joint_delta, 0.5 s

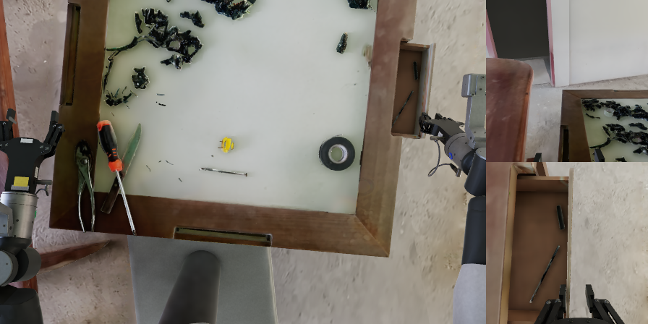R joints 4 63 -13 -63 57 44 12, 416 -597 5, 43 -7 -90, -18 -98 -1, 24. L joints 21 9 0 -120 -7 23 -6, 472 216 188, 96 -14 -25, -14 -99 0, 70. Camera 379 -132 965, -3 -3 -100, -9 -100 3

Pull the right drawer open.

R530509474554473483549501
